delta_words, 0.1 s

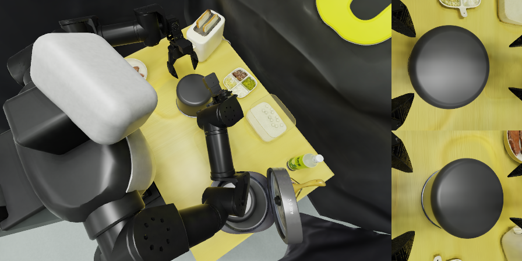R 60 831 362, -23 90 37, 85 0 52, 92. L -46 831 537, 22 90 -37, -86 0 -52, 92. Camera 979, 0 96 28, 100 0 0

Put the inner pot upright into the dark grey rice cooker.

R left 8 down 1 away 14 ccw 1 L left 11 down 2 away 11 ccw 1
